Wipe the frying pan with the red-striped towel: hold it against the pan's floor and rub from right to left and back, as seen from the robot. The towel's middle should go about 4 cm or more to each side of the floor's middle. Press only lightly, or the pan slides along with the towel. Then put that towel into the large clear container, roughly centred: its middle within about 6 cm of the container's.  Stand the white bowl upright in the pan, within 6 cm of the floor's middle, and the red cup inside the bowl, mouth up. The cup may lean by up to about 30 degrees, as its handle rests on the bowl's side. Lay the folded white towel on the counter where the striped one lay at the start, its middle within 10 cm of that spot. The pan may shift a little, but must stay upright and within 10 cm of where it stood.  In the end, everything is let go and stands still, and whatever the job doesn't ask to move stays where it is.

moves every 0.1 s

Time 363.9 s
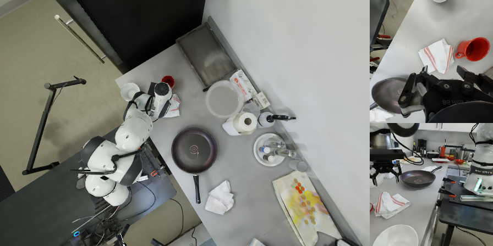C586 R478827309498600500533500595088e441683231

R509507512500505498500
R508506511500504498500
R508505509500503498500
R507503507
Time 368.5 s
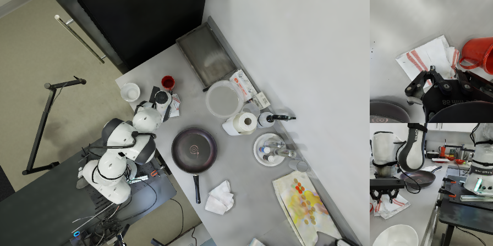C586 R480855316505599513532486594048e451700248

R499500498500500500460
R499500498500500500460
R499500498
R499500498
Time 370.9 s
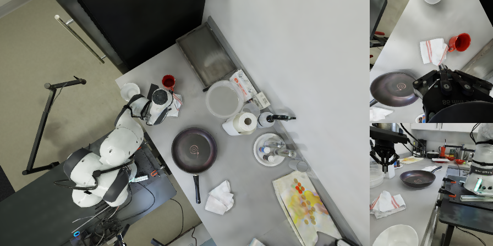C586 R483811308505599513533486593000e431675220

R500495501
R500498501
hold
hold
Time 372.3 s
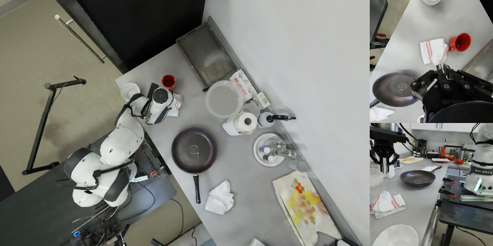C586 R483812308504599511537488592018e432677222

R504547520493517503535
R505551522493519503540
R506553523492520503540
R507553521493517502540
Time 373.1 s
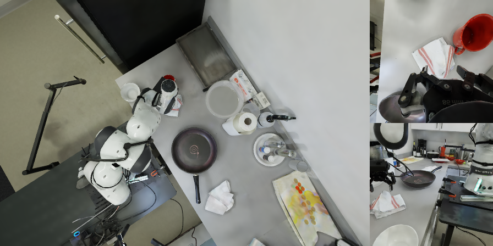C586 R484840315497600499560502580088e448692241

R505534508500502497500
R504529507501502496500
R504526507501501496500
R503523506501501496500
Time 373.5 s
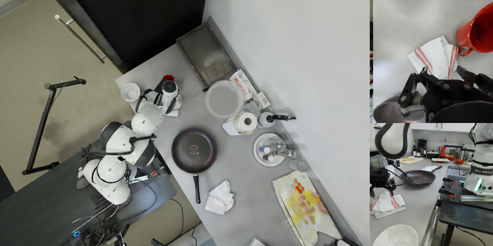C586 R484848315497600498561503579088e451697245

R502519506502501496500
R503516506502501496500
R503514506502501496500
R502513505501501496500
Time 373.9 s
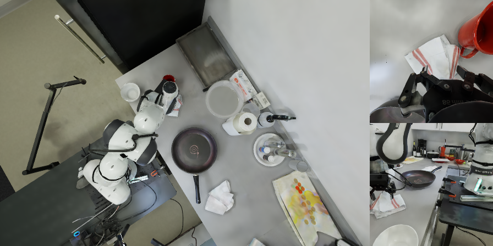C586 R484852316497600499561503579088e452700247

R502513505501501496500
R501513505502501497500
R502513506502501497500
R502510505502501497500
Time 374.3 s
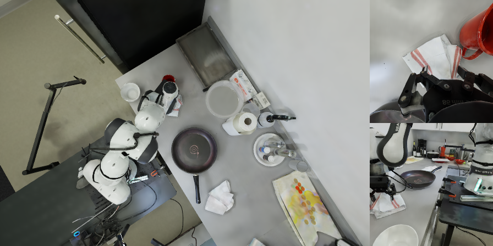C586 R484855316497600498561503579088e453702248

R502507505502501496500
R502505505502501496500
R502503504502500496500
R501503504501500496500
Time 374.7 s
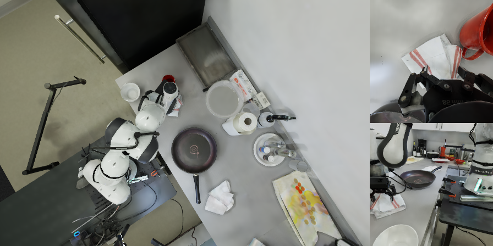C586 R485855316497600499561503579088e453703249

R501503504501500497500
R500503503
R500503502
hold
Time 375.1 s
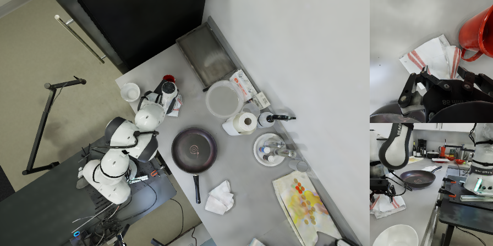C586 R485856317500600500561501579088e453703250

hold
hold
hold
hold
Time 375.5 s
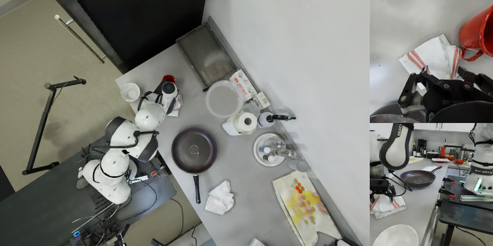C586 R485856317500600500561500579088e453703250

hold
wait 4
R499499499500500500460
R499499499500500500460
R499499499500500500460
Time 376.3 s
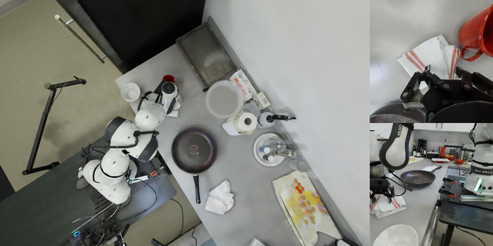C586 R485856317500600500561500579069e453703250

R499499499500500500460
R499499499500500500460
R498501497500500500460
R497503495499500500460
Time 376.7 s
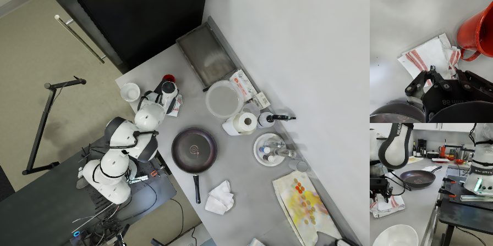C586 R485855318500600501561499579047e452703250

R497503495499500500460
R498503495499501500460
R498503496
R498503496
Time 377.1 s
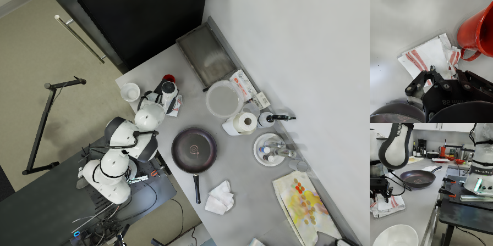C586 R485855318500600500562499579047e452703250

R498503496
R498503496
R498503496
R498503496
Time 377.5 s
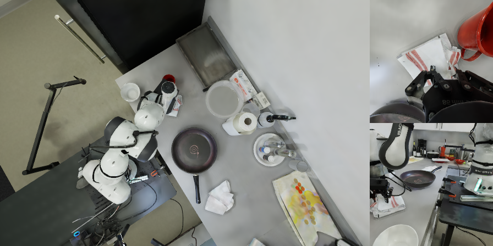C586 R485855318501600500562499579047e452703250

R498502497
R498502497
R498502497
R498502497
R498502497
R498502497
R498502497
R498502497
R498502497
R498502497
R498502497
R498492497
R498481497
R498470497
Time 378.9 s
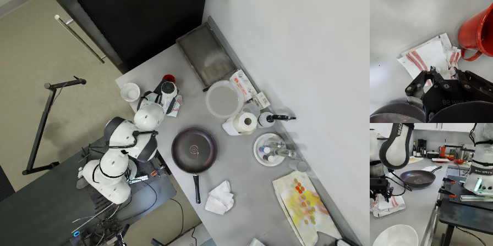C586 R485855317501600500562500579046e452702249

R499460498
R500445500
R500433502
R500422499
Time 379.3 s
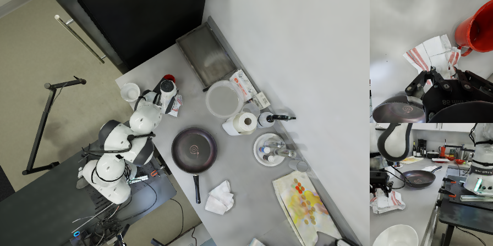C586 R486845317502600499562500578046e448696245

R500416495
R503415487501498502490
R504416480501498502490
R504425478502498503490
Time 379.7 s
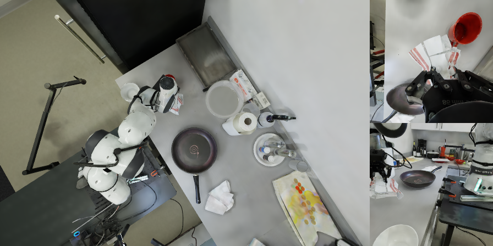C586 R488825313502600498563500578045e442686236

R503434478502498503490
R499453485502497502490
R496469493502497502490
R494480499501497502490
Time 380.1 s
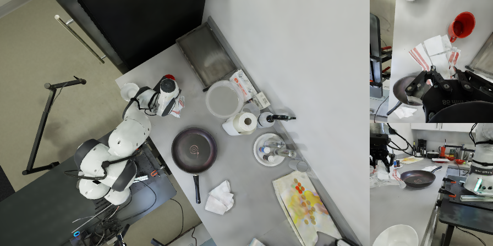C586 R489814308502600499563500577045e437680228

R494486503501497503490
R496486504502498503490
R497486505502498503490
R499486504502498502490
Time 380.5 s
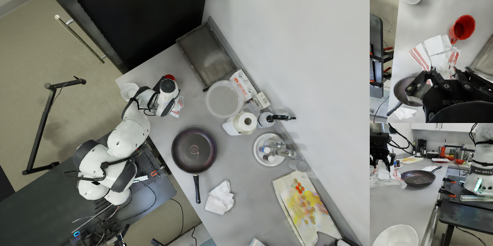C586 R488813308501600499562500578045e436679227

R500488503
R501492503
R501497502
R501501502
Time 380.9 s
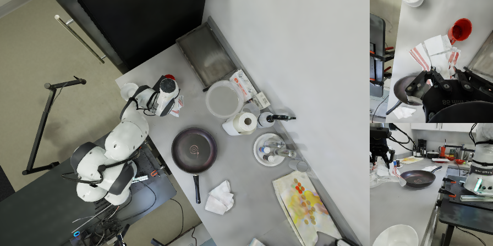C586 R488810309500600500561500579045e435678226

R501503501
R501503501
R501503501
R501503501
R501503502
R501503502
R501502502
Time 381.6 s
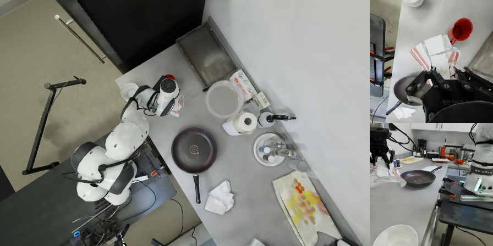C586 R488811309500600500561500579045e435678226

R501501502
hold
hold
hold
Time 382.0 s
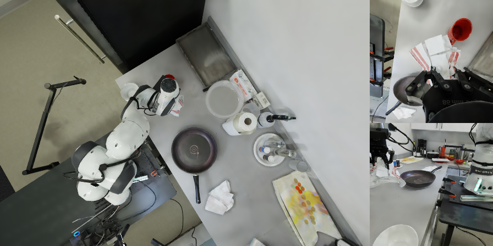C586 R488811309500600500562500579045e436679226

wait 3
R505500488500504500490
R511500476500508500490
R517500464500512500490
R520500455500515499490
R520497451500516499490
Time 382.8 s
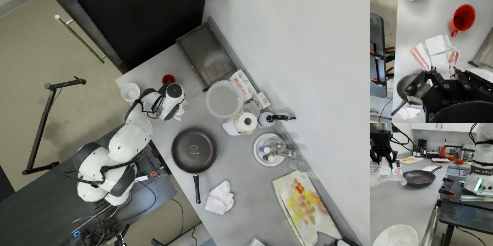C586 R494812301498600499569502573045e436678224

R518496450500517498490
R516495451501517498490
R515495452501518498490
R515495453502518497490
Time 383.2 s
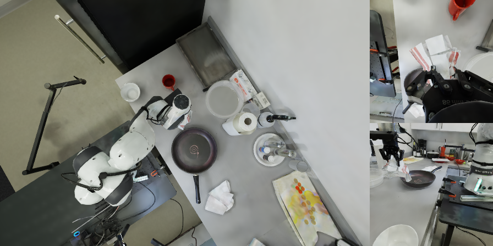C586 R501812287498600498579503561044e436677220

R515495453502518497490
R515496453502518497490
R515496454502518498490
R516496454502517498490
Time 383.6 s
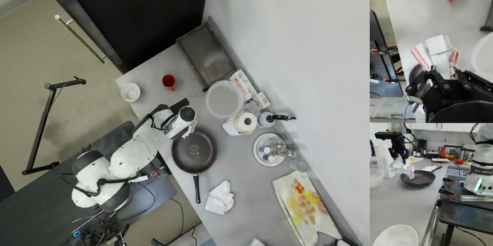C586 R508812273498600498588503547044e435675216

R516496455502517497490
R517497455502518497490
R516497455501518497490
R516498456501518497490
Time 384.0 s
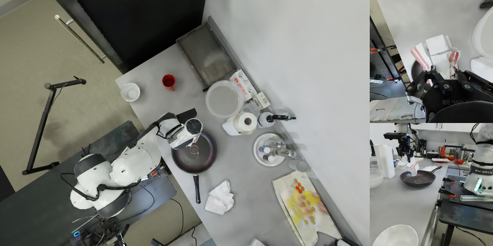C586 R514812260498600498594503533044e435675212

R516499456501518497490
R516502457501517497490
R516506457501517498490
R517511459501513498490
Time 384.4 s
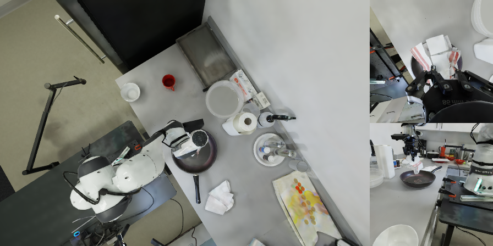C586 R521813246498600499598502518044e437675210

R518515461502509498490
R518522463501505498490
R519527464
R519531465
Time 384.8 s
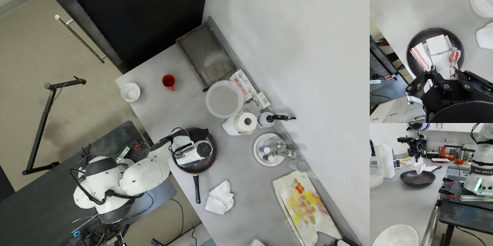C586 R526818234498600499599502512044e441677209

R521532467
R523532468
R525532468
R524533470
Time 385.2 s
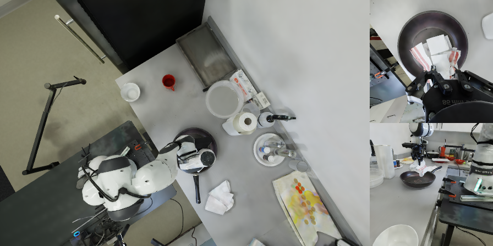C586 R530827224498600499599502511044e449680209

R523535472
R517526482
R513526488
R511525492
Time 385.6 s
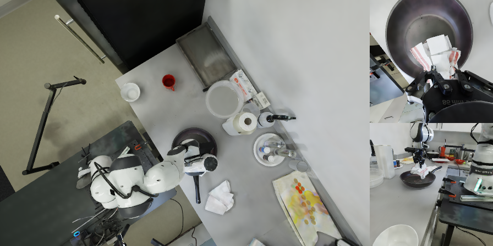C586 R534835218498600499599502511044e457685210

R509519495
R507520496
R506519498
R506518499
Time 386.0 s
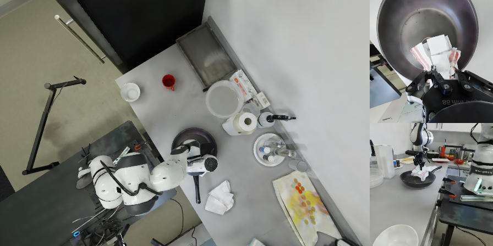C586 R535841217498600499599502511044e461688211

R505516500
R505514500
R505512500
R504512499
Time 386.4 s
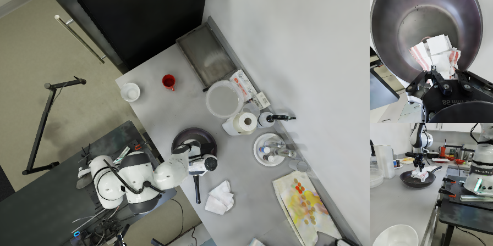C586 R536844217498600499599502512044e463690212

R504512499
R504514499
R503512499
R503510499
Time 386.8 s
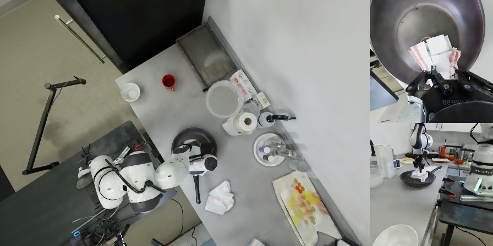C586 R536846217498600499599502512044e464692212

R503509498
R504508498
R504507498
R503507498
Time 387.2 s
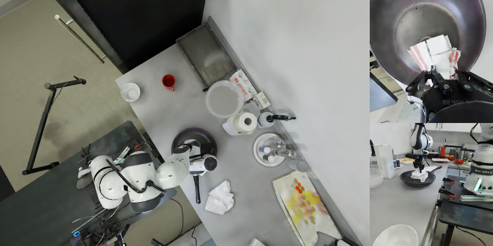C586 R536847217498600499599502512044e465692212

R503505498
R503503498
R503501497
R503500497
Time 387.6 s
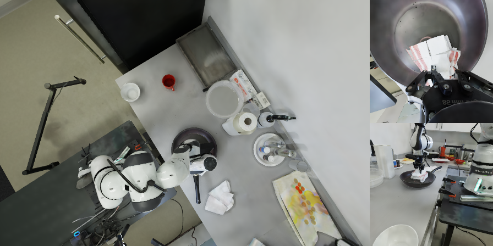C586 R536848217499600500599501512044e466693212

R503500497
R503500497
R503500498
R502499498
hold
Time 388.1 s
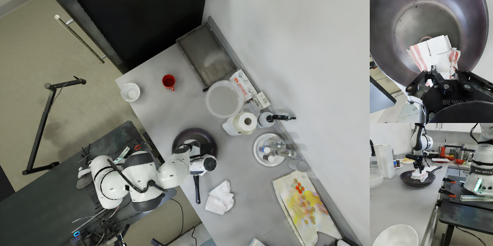C586 R536848217499600500599501512044e466693212

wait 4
R503502498
R506505497
R505505499
R502505503
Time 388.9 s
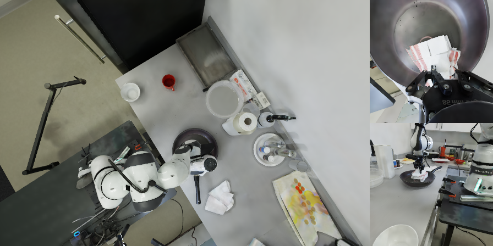C586 R537849216500600500599500512043e466693212

R496504511
R490503519
R483502530
R474502539
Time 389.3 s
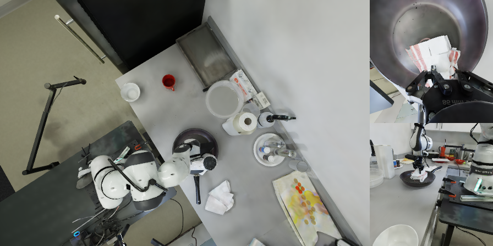C586 R537849219501600500599499514043e466694213

R466502547
R462501549
R468499537
R471493530500503501490
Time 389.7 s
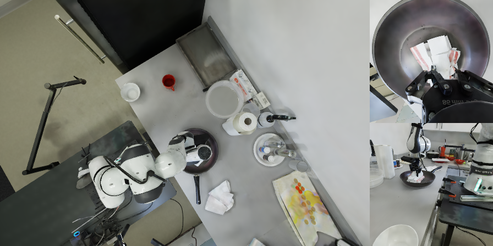C586 R531851231501600500599499515043e465693219

R473489524500503501490
R472487523500504502490
R474487519500504502490
R476485517500503502490
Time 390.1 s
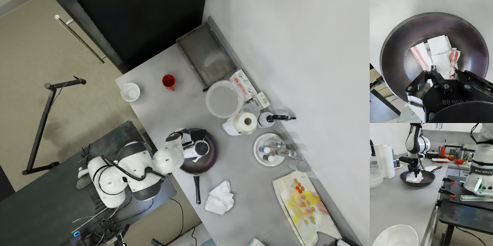C586 R528850237501600500599499515043e463693221

R477484514500503502490
R478483512500503502490
R478483511500504502490
R478483511500504502490
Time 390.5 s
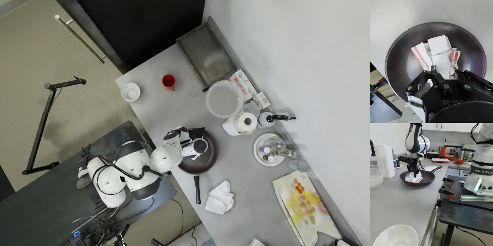C586 R526849240502600500599498515043e461692222

R480485508499504502490
R480485508499503502490
R479486509499503502490
R479486509500503502490
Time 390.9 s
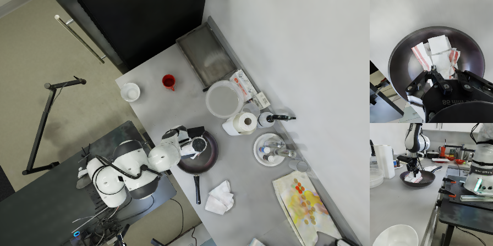C586 R525848241502600500599498515043e460691223

R480487508500503503490
R481488507500503503490
R482489507500503503490
R482489507500503503490
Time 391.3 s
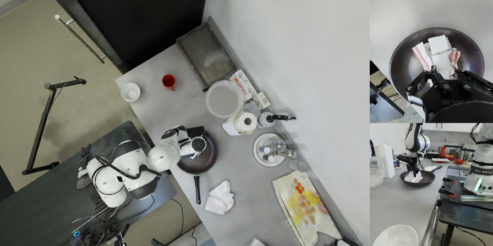C586 R524847242502600500599498514043e459690223

R482489507500503503490
R483490506500502503490
R487493504
R491496502
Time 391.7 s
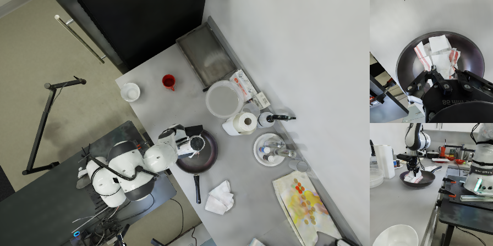C586 R521844243501600501599499513043e456688222

R495500499
R499502498
R500503498
R501503499
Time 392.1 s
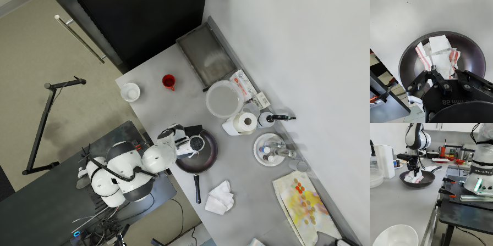C586 R520844243500600500599500512043e455687222

R501503499
R501503499
R501503500
R502503500
R502503500
R502503500
R502503500
R502502501
R502502501
R503501501
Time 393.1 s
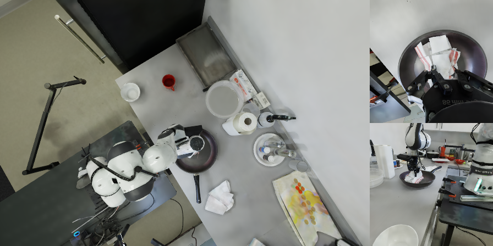C586 R520845243499600500599501512042e456687222

R502500501
R502500501
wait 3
R503500498
R504501496
R509504489
R514507482
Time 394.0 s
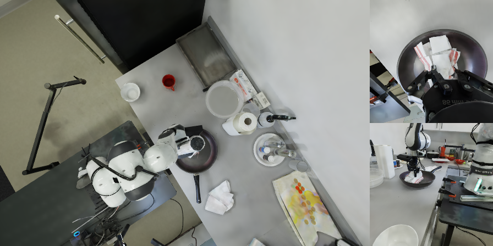C586 R520845242499600500599501512042e457688222

R520509473
R526510467
R530506462
R532503462
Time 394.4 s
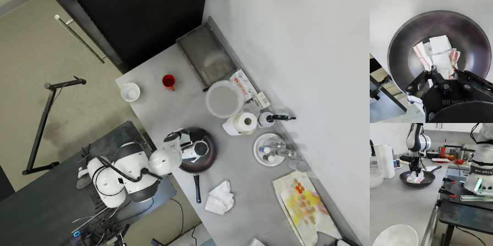C586 R526848234499600499599501512042e461691220

R525500472
R522499475
R518498478
R517498479
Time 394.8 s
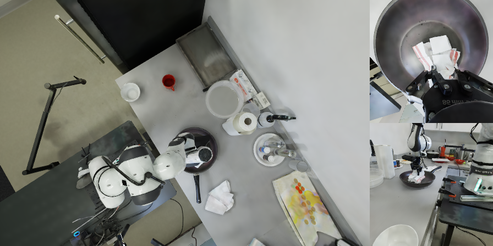C586 R531849227500600499599500512042e463692217

R513498483
R512498484
R510498485
R510498486
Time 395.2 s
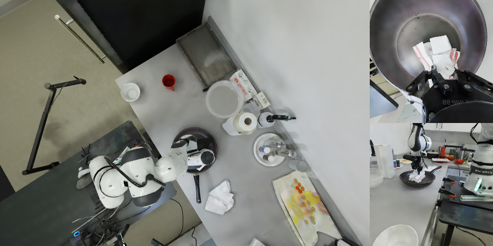C586 R534849224500600499599500512042e465693216

R509498485
R509497486
R509497486
R509497486
